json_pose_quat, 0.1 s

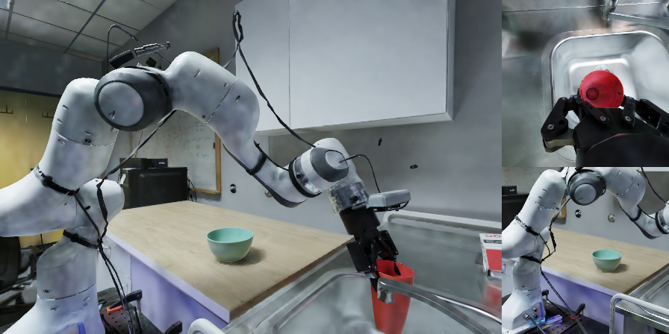R 445 -571 204, -10 -47 -88, -98 18 2, 79. Camera -124 -693 472, 74 67 -4, 67 -74 -1
{"arm": {"position": [0.445, -0.571, 0.204], "rotation": [0.196, 0.623, -0.741, 0.154], "gripper": 0.079}}

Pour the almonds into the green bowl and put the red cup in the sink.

{"arm": {"position": [0.452, -0.601, 0.155], "rotation": [0.200, 0.620, -0.741, 0.166], "gripper": 0.040}}
